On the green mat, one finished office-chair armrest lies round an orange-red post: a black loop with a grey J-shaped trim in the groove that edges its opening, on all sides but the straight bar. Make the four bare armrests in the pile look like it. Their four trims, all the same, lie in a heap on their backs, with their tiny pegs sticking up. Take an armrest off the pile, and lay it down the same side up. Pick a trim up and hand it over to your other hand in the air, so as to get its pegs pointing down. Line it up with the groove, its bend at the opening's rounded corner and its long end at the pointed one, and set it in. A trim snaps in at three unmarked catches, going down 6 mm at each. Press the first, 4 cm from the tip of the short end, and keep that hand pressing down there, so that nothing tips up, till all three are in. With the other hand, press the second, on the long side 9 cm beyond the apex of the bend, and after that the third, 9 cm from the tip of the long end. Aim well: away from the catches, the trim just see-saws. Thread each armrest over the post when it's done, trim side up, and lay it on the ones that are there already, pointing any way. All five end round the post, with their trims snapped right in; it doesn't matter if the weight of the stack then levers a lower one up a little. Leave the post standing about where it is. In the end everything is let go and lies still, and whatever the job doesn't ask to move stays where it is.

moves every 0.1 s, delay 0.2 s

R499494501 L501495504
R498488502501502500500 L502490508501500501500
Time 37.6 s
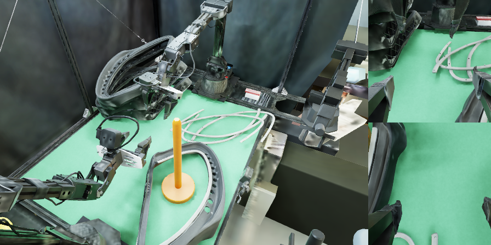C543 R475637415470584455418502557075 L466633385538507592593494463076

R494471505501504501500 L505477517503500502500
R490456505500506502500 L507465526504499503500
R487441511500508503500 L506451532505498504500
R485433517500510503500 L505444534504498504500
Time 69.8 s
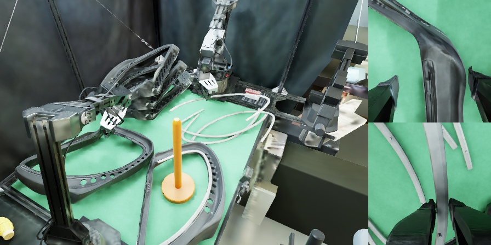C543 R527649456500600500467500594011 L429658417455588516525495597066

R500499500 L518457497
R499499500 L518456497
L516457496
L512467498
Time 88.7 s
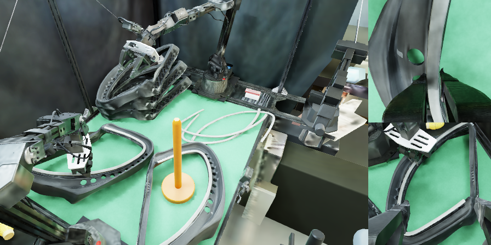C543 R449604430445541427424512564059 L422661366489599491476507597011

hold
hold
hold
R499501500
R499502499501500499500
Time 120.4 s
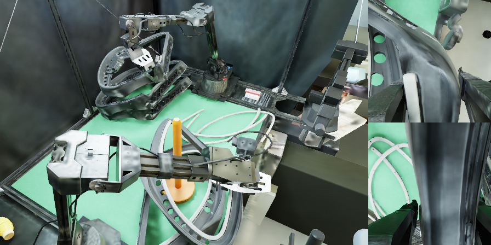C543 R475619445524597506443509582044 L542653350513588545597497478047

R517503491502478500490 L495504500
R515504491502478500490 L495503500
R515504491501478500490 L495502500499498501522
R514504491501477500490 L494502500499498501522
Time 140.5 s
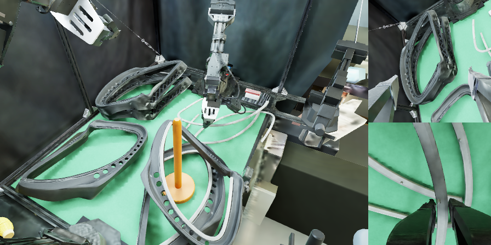C543 R523657424502600503485504401011 L459542383531546583568550447067

R500474495
R500483496
R500488496
R499492496
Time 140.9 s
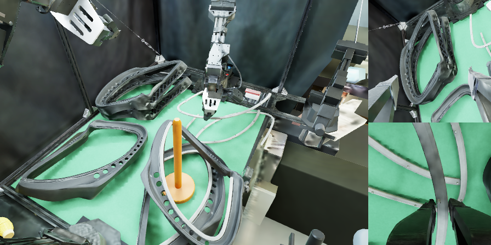C543 R523650424502600503485504401011 L459542383531546583568550447067

R499492496
R500492496
R500493496
R499494497
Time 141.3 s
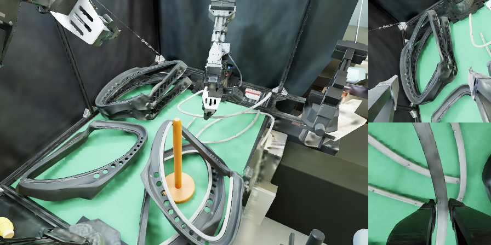C543 R523649423502600503485503401011 L459542383531546583568550447067

R499496498
hold
hold
hold
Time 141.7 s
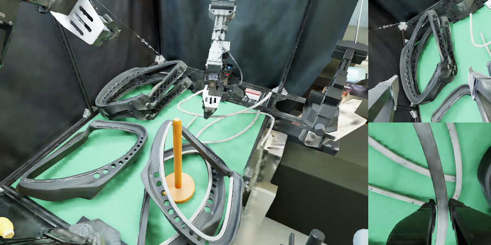C543 R523648423502600501485502401011 L459542383531546583568550447067

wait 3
R498495500499499501490 L503500500501501498500
R496491499497498502490 L505501500501501496500
R491479496494496505490 L510502501502501491500
R488471494492495508490 L514503500502501487500
R484465493490494510490 L517503501502501485500
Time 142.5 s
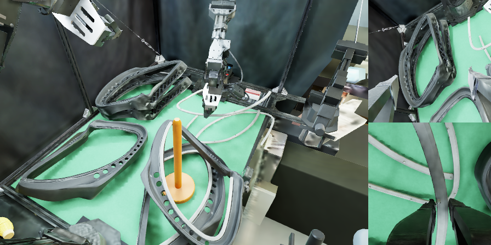C543 R523644422500600498487498401011 L461542383534544583570548447067

R483462493489493510490 L519503500503502484500
R485467493491494509490 L518503499502502486500
R485467493491494509490 L518502499503502486500
R483465492490494510490 L519503499503503485500
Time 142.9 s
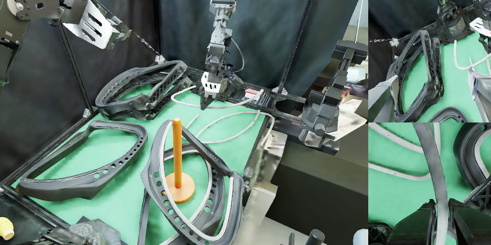C543 R518632420489598486496486401011 L466543383541534584577536448067

R484467493491494509490 L518502500503503486500
R483467493490495510490 L518502500502503485465
R482465493490494511490 L518503500502502484465
R484469493491495509490 L517502499502502486477
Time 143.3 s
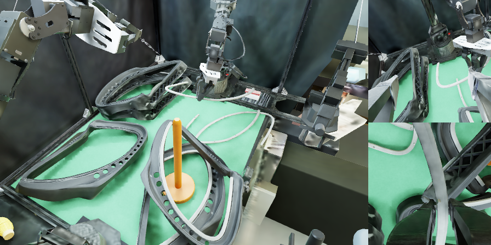C543 R513620418481595474507475403011 L472544384548524584581525447055

R483467493491495509490 L517502500503503487495
R482465492490495510490 L517503502503503487500
R484468493491495510490 L515502503502502488500
R483467492490495510490 L514502504502502490500
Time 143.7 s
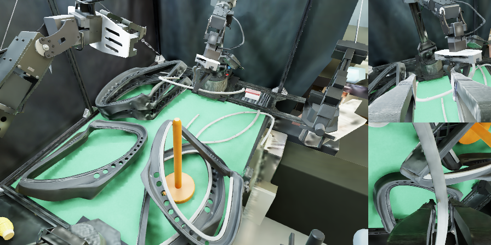C543 R509608416473588461518465408011 L477545384553513584583513446033

R483464492490495511490 L514502506501502491500
R484468492491496510490 L513501505501502493500
R484467492491496510490 L510501506501501495500
R483464491490495511490 L510502507
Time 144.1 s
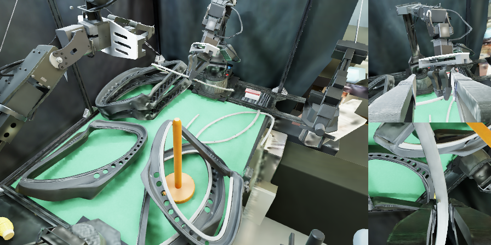C543 R504594413466579448530457415011 L482545386556504583583504444033

R485469492491496510490 L508502506
R485467492490496510490 L506502504
R485464491490495511490 L503500502
R486468492491496510490 L502499501
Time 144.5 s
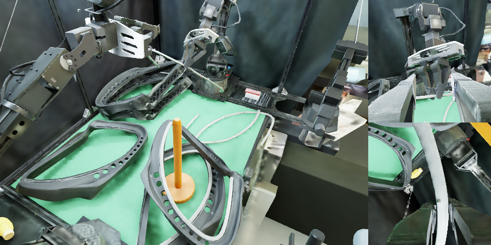C543 R500582411461568437541452423011 L484546388556503583583503444033

R485468492490496510490 L501498500
R486465490489495511490 L502499500
R487469491491497510490 L502498500
R487467491491497510490 L502499500
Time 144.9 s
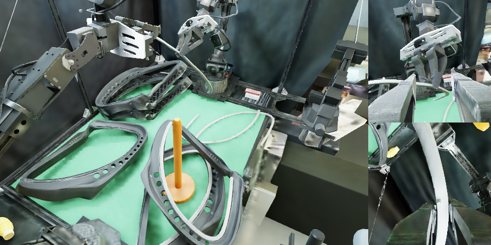C543 R497572409458556429552450431011 L484546388556503583583503444033

R488464490490496512490 L501498499
R488469491491497510490 L500497499
R488469490490497510490 L500498500
R488466488490497512490 L500497499
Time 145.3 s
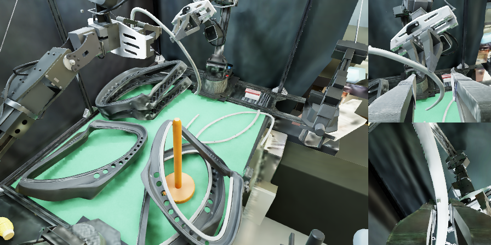C543 R494560407456542421561450439011 L484546388556503583583503444033

R488472489492498510490
R489470488491497510490
R488467487490497511490
R488472489491498510490
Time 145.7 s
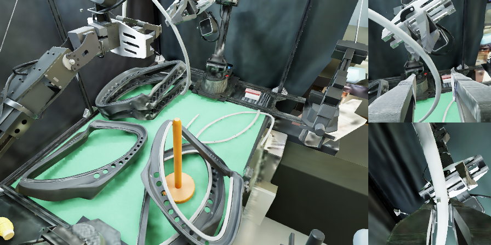C543 R491546404455525414572453449011 L484546388556503583583503444033

R490472488491499510490
R490472487492499510490
R491473488492499510490
R492483491495499506490
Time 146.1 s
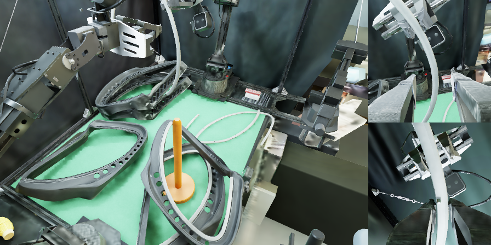C543 R490535401456510411579457456011 L484546388556503583583503444033

R492487492495499505490
R492488492496500505490
R492488492495500504490
R492491493496500504490
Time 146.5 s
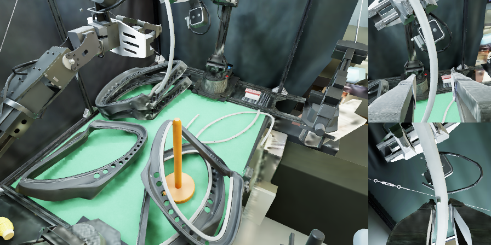C543 R489530399457503410582460459011 L484546388556503583583503444033

R492492494497500504490
R493494495498501503490
R494494495498501502490
R493494494497500502490
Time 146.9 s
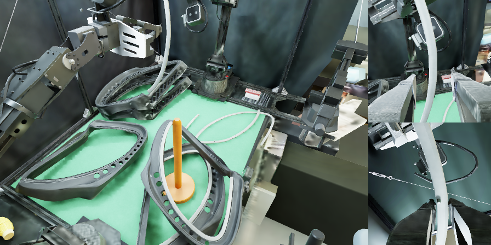C543 R488526399458498409584462462011 L484546388556503583583503444033

R494494494497500503490
R493495495498501502490
R494499496
R495502496
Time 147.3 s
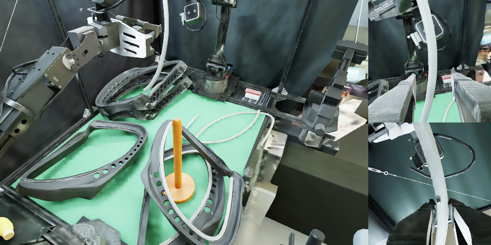C543 R488523398458494409585463463011 L484546388556503583583503444033

R495503496
R495503496
R495503496
R496502497
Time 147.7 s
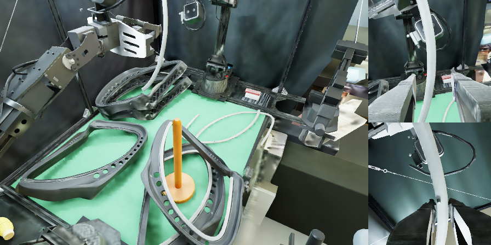C543 R487524397458494410585464462011 L484546388556503583583503444033

R497501499
hold
hold
hold
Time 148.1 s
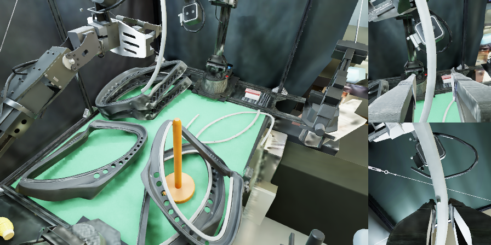C543 R487524397457494410585464462011 L484546388556503583583503444033

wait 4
L502500502
L503500505
L507501510499501501500
L508500513
L506501511
L504501509
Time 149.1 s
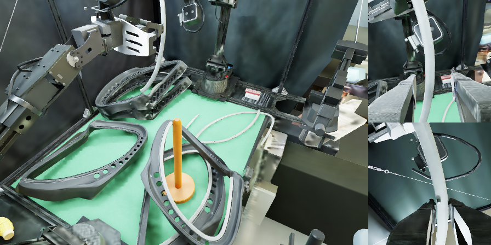C543 R487524397457494410585464462011 L487546391557504582582502443033

L504500508
L504499508
L504499507
L503499505
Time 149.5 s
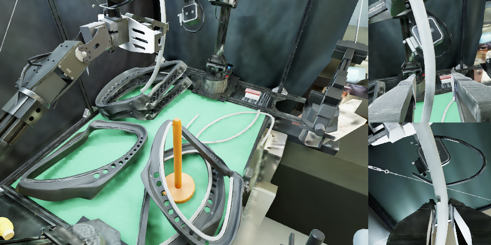C543 R487524397457494410585464462010 L489546394557505582582502443033

L503499505
L503498505
L502499504
L501498501
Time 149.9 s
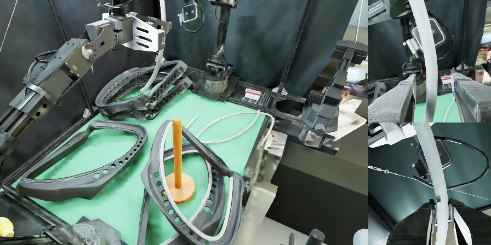C543 R487524397457494410585464462010 L490547396557505582582503443033

L500498500
hold
L499498500501501500467
L499498500501501500467
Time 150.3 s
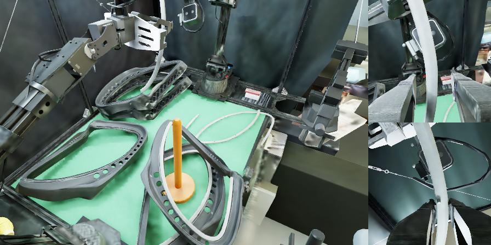C543 R487524397457494410585464462010 L491547396557505582582503442026

L499499500500500500481
L499499499500500500489
L499499499500500500489
L500500499500500500489
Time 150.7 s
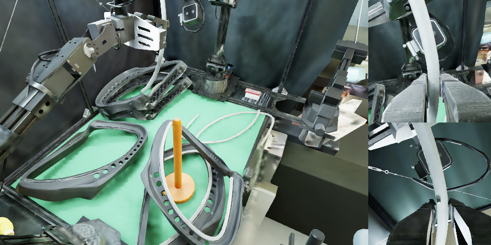C543 R487524397457494410585463462011 L490547397558505582582503442011

hold
hold
L499498499
hold
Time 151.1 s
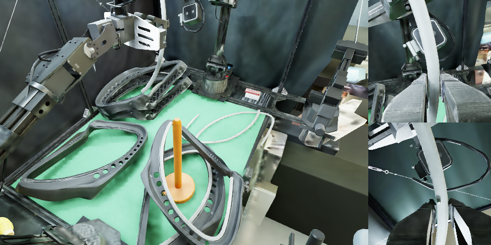C543 R487524397457494410585463462011 L490547397557505582582503442011

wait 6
R500499500500500500540
R500499500500500500540
R500500501500500500540
R502500502499499500521 L500502501
R506501507499499500508 L499502498
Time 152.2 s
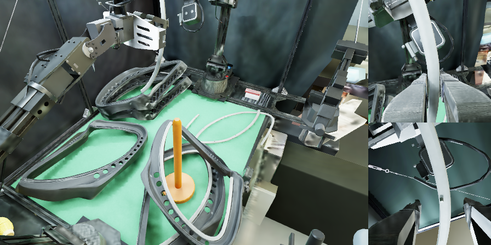C543 R486524397457494410585464462052 L490546396558504582582503442011

R507502514 L497503496
R509504522499500497500 L492509491497501503490
R509506526498500494500 L488518490494501505490
R505511526497501490500 L484530489490500508490
